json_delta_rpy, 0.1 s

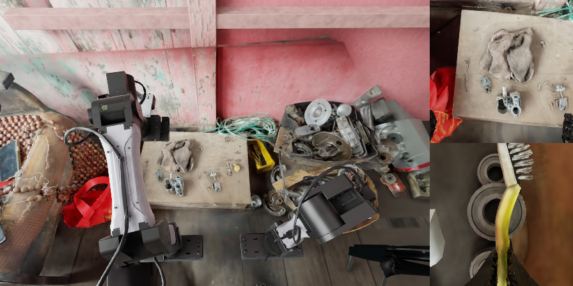R 89 -439 14, 1 -38 -92, -100 -5 1, 9. L 277 214 328, 44 -1 -90, 0 -100 1, 93. Camera -103 36 872, 53 -2 -85, -3 -100 1

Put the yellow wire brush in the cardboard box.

{"right": {"position": {"x": 0.1, "y": -0.4, "z": -3.2}, "rotation": {"roll": 0.8, "pitch": 0.4, "yaw": 0.0}, "grip": 0.00}, "left": {"grip": 1.00}}
